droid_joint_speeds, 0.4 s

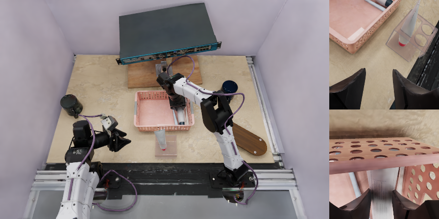R joints 37 132 108 -62 20 31, 368 -78 30, 24 -24 -94, 6 -96 26, 28. L joints 5 26 19 -31 59 19, 160 176 133, 47 -82 -34, -79 -56 25, 42. Camera -160 17 970, 48 -1 -88, 0 -100 1

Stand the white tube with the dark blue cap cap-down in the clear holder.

[0.06, -0.42, -0.04, -0.04, 0.19, 0.03, 0.77, 0.00, 0.00, 0.00, 0.00, 0.00, 0.00, 0.52]
